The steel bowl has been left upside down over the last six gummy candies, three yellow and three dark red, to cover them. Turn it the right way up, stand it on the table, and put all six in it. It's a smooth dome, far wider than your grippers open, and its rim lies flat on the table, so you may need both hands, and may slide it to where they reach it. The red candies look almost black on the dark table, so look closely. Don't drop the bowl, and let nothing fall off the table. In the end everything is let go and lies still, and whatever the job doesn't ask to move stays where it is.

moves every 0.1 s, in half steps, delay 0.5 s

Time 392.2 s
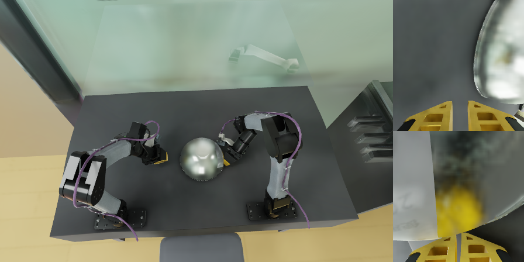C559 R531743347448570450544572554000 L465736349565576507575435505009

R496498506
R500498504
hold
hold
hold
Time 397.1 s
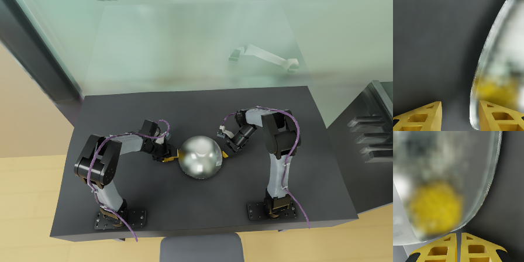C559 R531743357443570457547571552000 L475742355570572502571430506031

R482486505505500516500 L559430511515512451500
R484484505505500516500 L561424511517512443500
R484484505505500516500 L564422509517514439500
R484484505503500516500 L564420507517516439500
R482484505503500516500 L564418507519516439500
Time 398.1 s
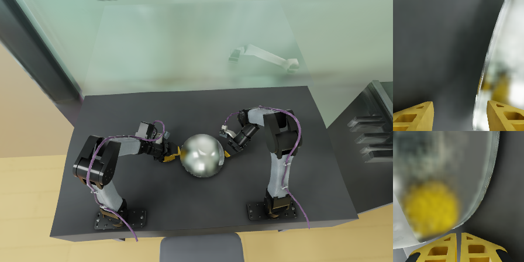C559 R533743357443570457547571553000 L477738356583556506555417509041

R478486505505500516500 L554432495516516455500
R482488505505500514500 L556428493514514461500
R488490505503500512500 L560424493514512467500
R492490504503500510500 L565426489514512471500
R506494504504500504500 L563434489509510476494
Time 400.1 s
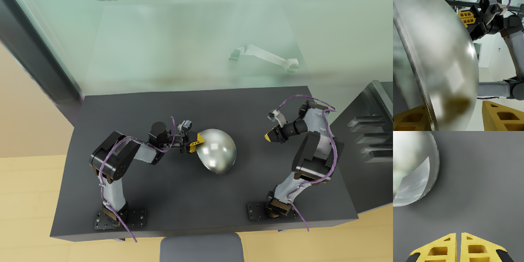C559 R578709366438575524564530571000 L508708357600503499503400507031

R522504493509504486500 L558472539502482500485
R520506493507504486500 L568486540494480508490
R520506493505504486500 L580470534496484506488
R522506491505504486500 L587458529498488502492
R520504493503504486500 L559472527500490502495
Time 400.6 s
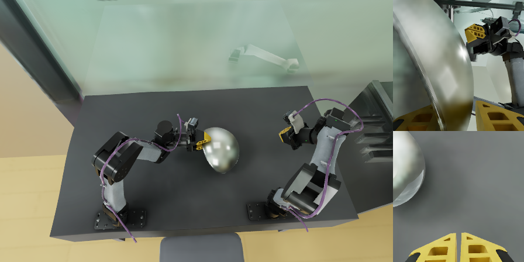C559 R583699362446570547571507570000 L516702357600499499499400503016

R514504495503504488500 L532474530504488498495
R510506497499502490500 L510476533508486496495
R508508496496502494500 L504474532510484495495
R506506498 L504474532510484495495
R504504498 L504474532510486495495
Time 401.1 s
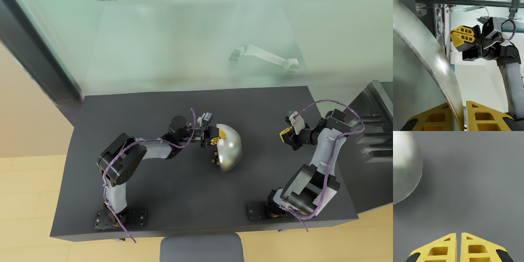C559 R584698362448570549571503570000 L531695357600500497500400505006

L505476528510488495495
L503476520510490493495
L499478512510494493495
L498480506508498494495
L500480502508500494495
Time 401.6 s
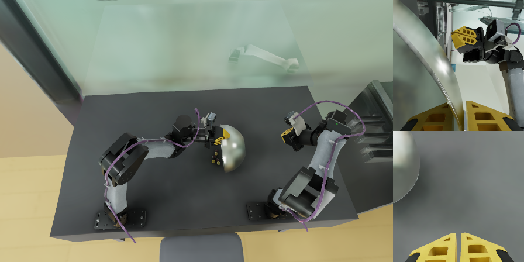C559 R585699361452572550572500570000 L532695358600501499501400506006

L500480500506502494495
L498484500504502494495
L498488498
L498492498
L498496496
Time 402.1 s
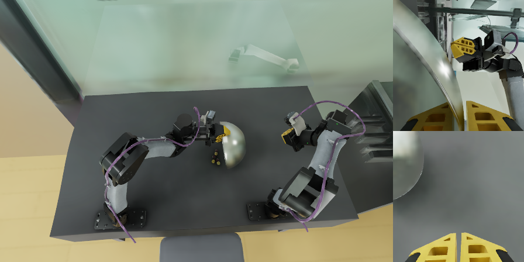C559 R585699361452572550572500569000 L532695360600501504501400504006

L498498496
hold
hold
L500502496
L500502496
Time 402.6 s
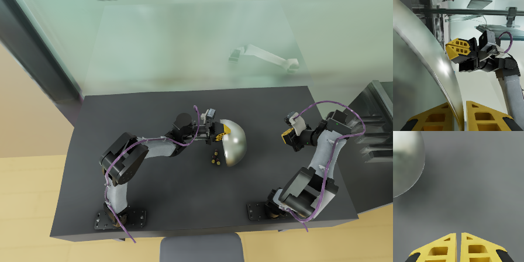C559 R585699361452572550572500569000 L532692361600498504498400501006

L500502496
L500502496
L500502496
hold
L502488504500496508495
L501474510499492514495
L503466520507484528495
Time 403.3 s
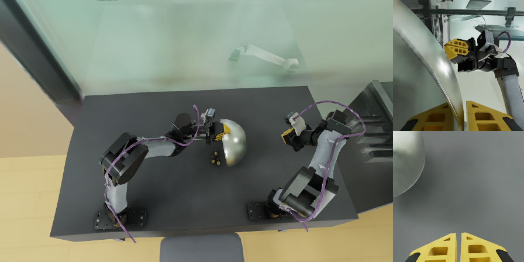C559 R585699361452572549572501569000 L532692361600498504498400501006

L501454526518478539495
L495458526531476550495
L487482523537476560495
L477526511538482574495
L466558500538488586495
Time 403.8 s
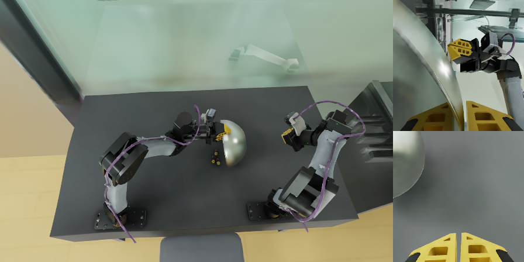C559 R585699361452572549572501569000 L533693362600504505504400504006

L449572487539498596495
L433568476541506600495
L418564466543518602495
L406568459541526604495
L392574450537536604495
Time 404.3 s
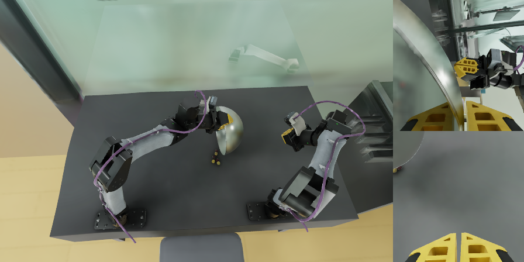C559 R585699361452572549572501569000 L533686368594529519532406485006

L385580446532542606495
L375582441526548606495
L371578439522554605495
L365574437517560603495
L361570437513564603495
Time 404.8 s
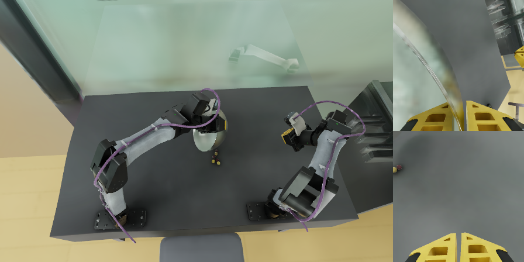C559 R585699361452572549572501569000 L523694365570567525571441462006

L361566439509566601495
L361564441505568598495
L373578447501566590495
L380598452500564584495
L406604457495544562495
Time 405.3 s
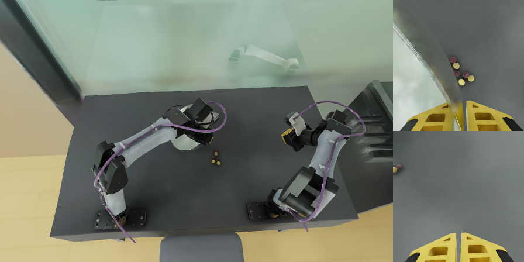C559 R585699361452572549572501569000 L507704357536591522574486434006

L436596467494524542495
L459560482499512526495
L470534490501508520495
L470522490501508520495
L467520488499508524495
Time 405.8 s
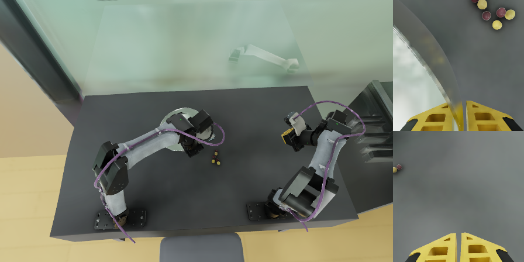C559 R585699361452572549572501569000 L492717350506598518547513413006

L461520484497506526495
L459520482497506526495
L461518482495506524495
L465514482495504520495
L471510486495502516495
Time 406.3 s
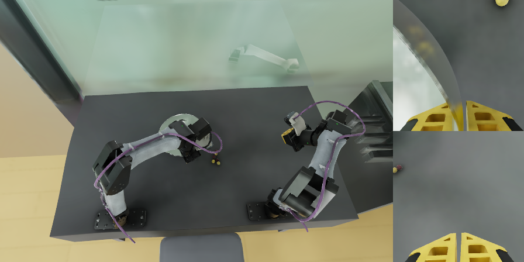C559 R585699361452572549572501569000 L492722351506598519545514412006

L479506487495500512495
L486502491496500506495
L494500494
hold
hold
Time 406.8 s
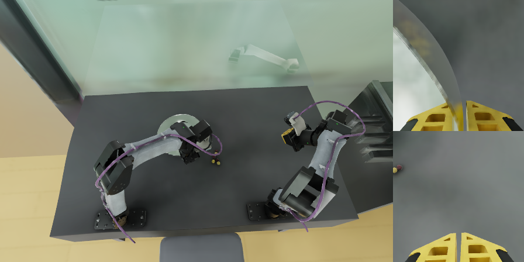C559 R585699361452572549572501569000 L489724350499598519541518410006

hold
hold
L488500495498498500495
L475502489496498502495
L461504484494498502495
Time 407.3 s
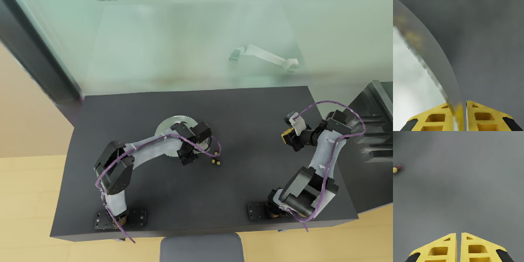C559 R585699361452572549572501569000 L487725349496598518540518410006

L457498484494500502495
L464490490
L476486495500498494495
L490490497502500492495
L498498502503500490495
L504498504503498490495
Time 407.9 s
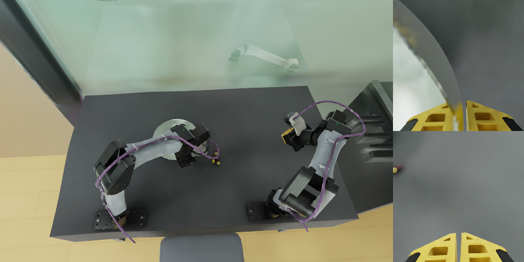C559 R585699361452572549572501569000 L482729346490599513539516409006

L504498506503498490495
L506496506501498490525
L506494504501498490525
L508486504501498490519
L508480502501498490500
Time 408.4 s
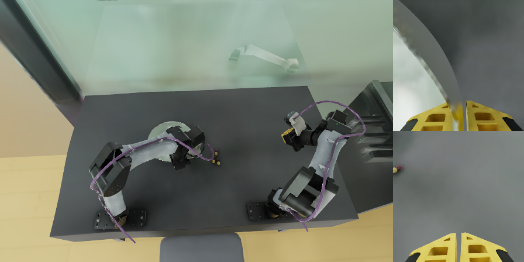C559 R585699361452572550572501569000 L479730344489599513538516409006

L510464499501498490500
L512448497501498490500
L514420495501496490500
L514400493500496492500
L530360496501484490500
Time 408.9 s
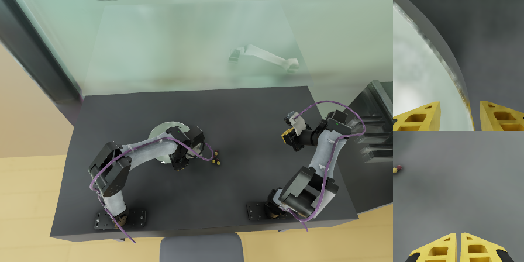C559 R585699361452572550572501569000 L478730345489599513538516409029

L544332498501470488500
L581348516503442482500
L603400527499418482500
L618500538491398481500
L626566549491386478500
L608624546491392478500
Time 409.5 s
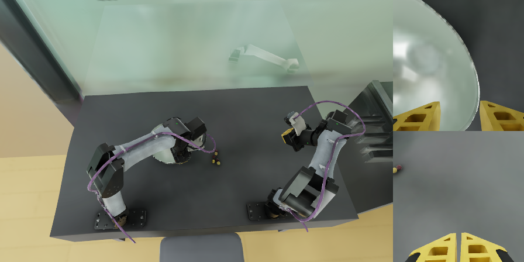C559 R585699361452572550572501569000 L485708349497598520543519412029

L598650547497402474500
L574654538501424476500
L568652538507444474500
L556622531509464478500
L551596527511476481500
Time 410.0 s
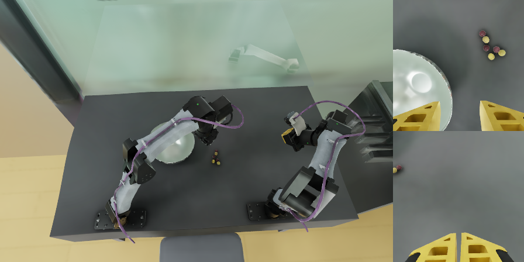C559 R585699361452572550572501569000 L510703359501598522583511446029

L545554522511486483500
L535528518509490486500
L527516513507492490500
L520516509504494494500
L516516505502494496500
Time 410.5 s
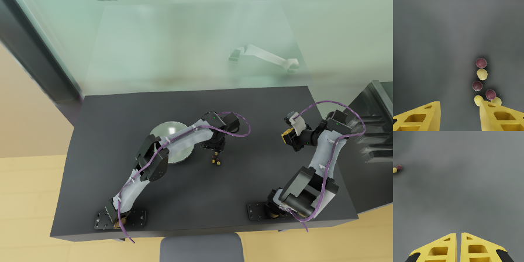C559 R585699361452572550572501569000 L516730362499598520597506475029

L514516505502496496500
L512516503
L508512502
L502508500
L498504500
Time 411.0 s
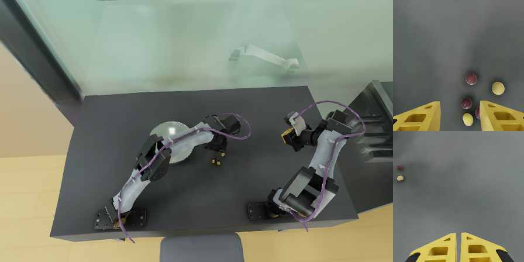C559 R585699361452572550572501569000 L519732364503597524597502478029

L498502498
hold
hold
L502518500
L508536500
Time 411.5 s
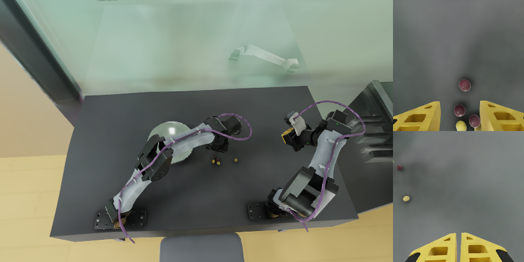C559 R585699361452572550572501569000 L520734364504597525598501479029

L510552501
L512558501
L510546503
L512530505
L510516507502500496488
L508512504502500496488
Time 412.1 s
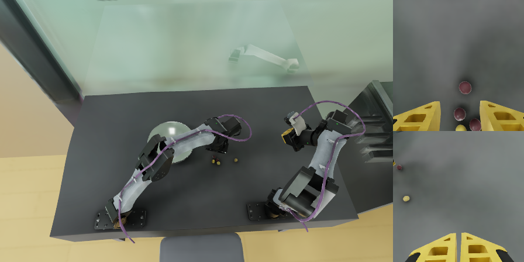C559 R585699361452572550572501569000 L521738364504597524598502479029

L504510502500500498483
L500510500500500500489
L494484500498500502495
L490456499
L466404502498496502500
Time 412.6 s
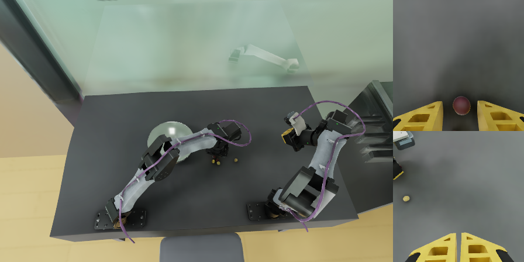C559 R585699361452572550572501569000 L522745364504597525598501479019

L446352507500492500500
L397330509500486500500
L359312517502478496500
L319348518502472496500
L295404511500470500500
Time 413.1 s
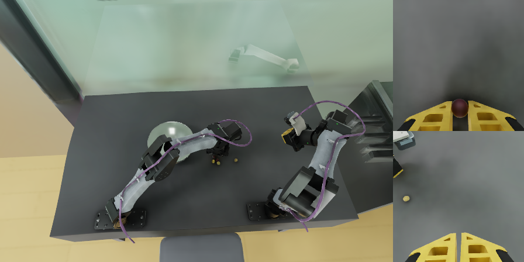C559 R585699361452572550572501569000 L522743364504597525598501479008

L300486503496472504500
L319534507498476502500
L375564511504486496500
L423572522511494491500
L477550527515502487500
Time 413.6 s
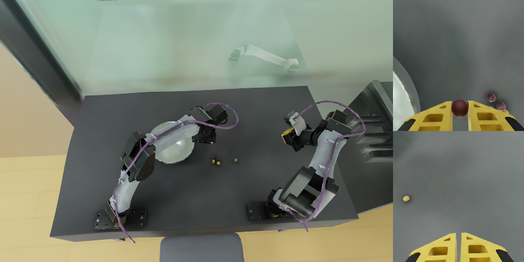C559 R585699361452572550572501569000 L497719368501597526600500494008

L504530530517506485500
L516500531517506485500
L513490525513506489500
L509484519509504490500
L503482512504504492500
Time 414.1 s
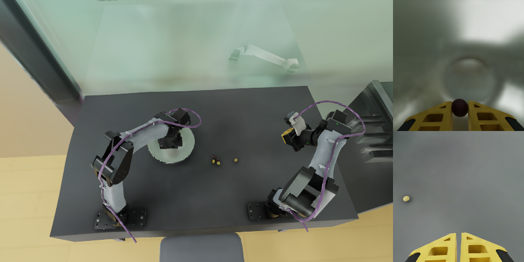C559 R585699361452572550572501569000 L467737365490598517599508510008

L502484508504504494500
L500484506502504494500
L502484504502504494500
L504484502502504494500
L506486500
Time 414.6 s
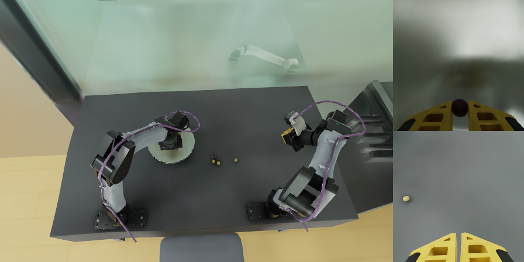C559 R585699361452572550572501569000 L469739368494597523599504509008

L506488500
L504494500
hold
hold
hold
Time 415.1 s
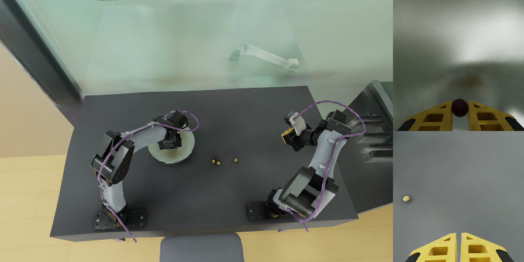C559 R585699361452572550572501569000 L468738369496597524600502508008

L498500500500498502516
L498498500500498502516
L502474500500498502520
L504450498500498502511
L535406488498494500506
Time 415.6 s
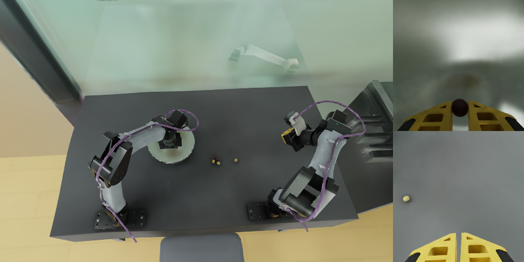C559 R585699361452572550572501569000 L469737369497597525600501507008

L565370475498490500500
L607380450496482502500
L630412423490474505500
L633478409483466513500
L629532411481458521500
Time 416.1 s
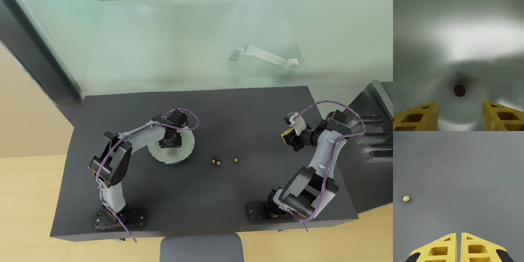C559 R585699361452572550572501569000 L470733370498597525600500507033

L618572418485454523500
L614582426493454522500
L587590443499460520500
L562596457501464518500
L521588475501472518500
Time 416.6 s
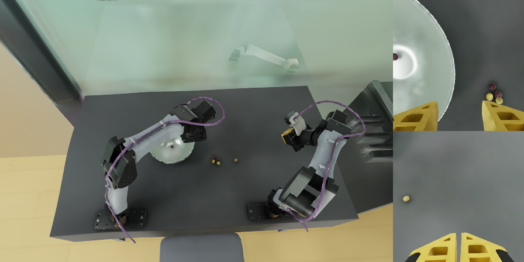C559 R585699361452572550572501569000 L503712360505596526599491513033

L498576492503478518500
L488550501505486514500
L488536501505490514500
L488534503505492512500
L488532503503494512500
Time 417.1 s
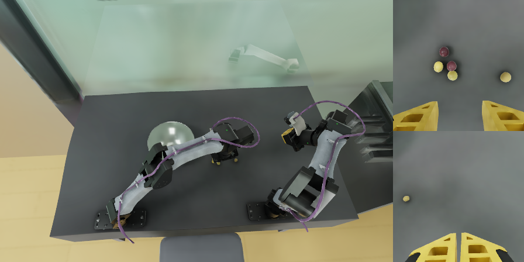C559 R585699361452572550572501569000 L527728348498598522596496529033

L488532501503496514500
L488532501503496514500
L490530501503496512500
L492518500502498508500
L494504498
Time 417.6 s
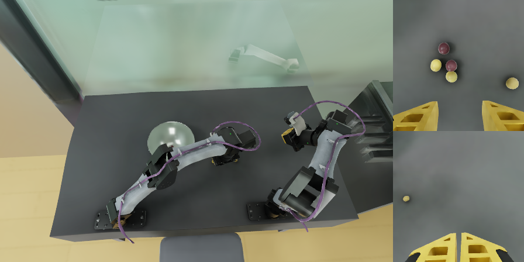C559 R585699361452572550572501569000 L526730348496597522594496533033

L496498496
L498498494
L496498496
L496498496
L496498498
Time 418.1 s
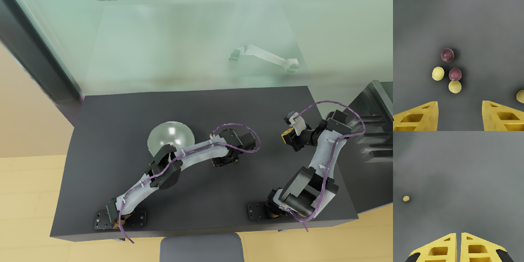C559 R585699361452572550572501569000 L525734349491597524593500536033

L496498498
L496498498
L496498498
hold
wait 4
L498514500
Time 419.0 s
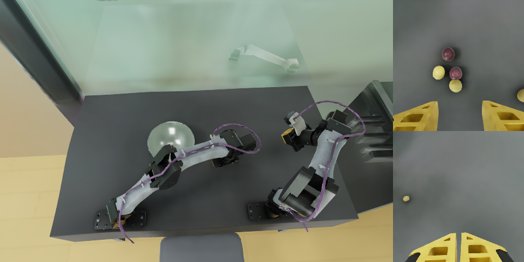C559 R585699361452572550572501569000 L525734348490597524594501535033

L496532500
L498546502
L513542511505498490500
L525526515507498484500
L529522516507500484500
L527524513507500486484
L525526511505500488484
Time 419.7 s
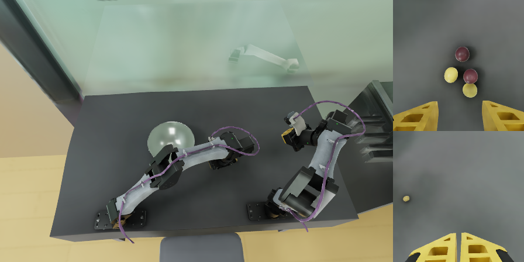C559 R585699361452572550572501569000 L521741346483596520593509535033

L519522511504500492481
L510522507502500496489
L504492506500500498495
L496466504
L469412514498504500500
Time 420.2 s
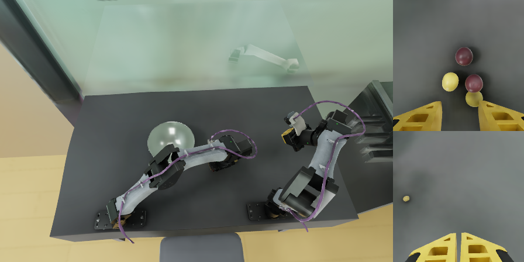C559 R585699361452572550572501569000 L523743347488597523594503535019

L445362525496508500500
L401340547498514496500
L374332563498520492500
L342378568498530492500
L330434567496536496500
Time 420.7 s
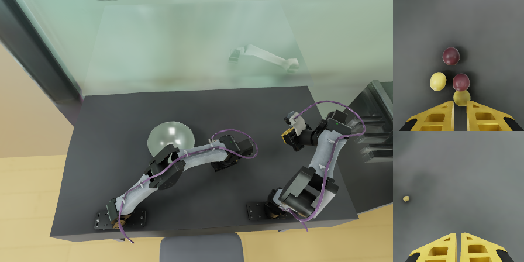C559 R585699361452572550572501569000 L523742347488597523594503535006

L338508566496542498500
L366548575503544490500
L414578570509542486500
L456590568513538481500
L503572560519530479500
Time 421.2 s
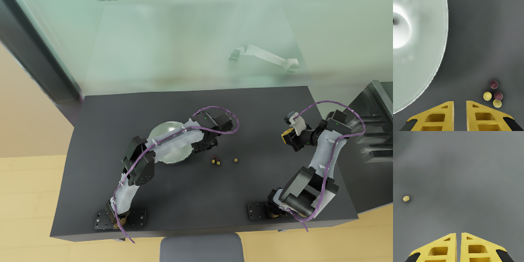C559 R585699361452572550572501569000 L493717358488597522595505530006

L531552554521524477500
L541520550519516479500
L538504544517510481500
L530500536513508485500
L524500529509506486500
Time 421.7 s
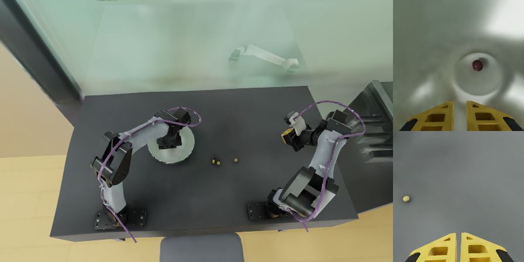C559 R585699361452572550572501569000 L465734363486598515598512514006

L521502523507506488500
L521502521507504488500
L517502519505502490500
L511502513502502492500
L506502508
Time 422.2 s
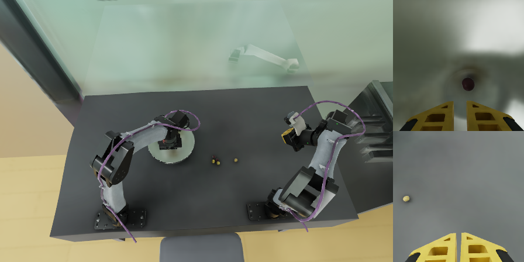C559 R585699361452572550572501569000 L468737367491597522599507509006

L504502504
hold
hold
hold
hold
